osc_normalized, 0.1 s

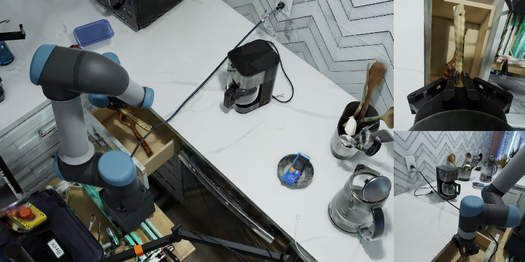R 231 321 -4, 0 0 -100, -99 -15 0, 15. Camera -310 -706 1645, 36 38 -85, 73 -69 0

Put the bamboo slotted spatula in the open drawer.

[0.000, -0.066, -0.086, 0.004, 0.000, 0.070, 1.00]
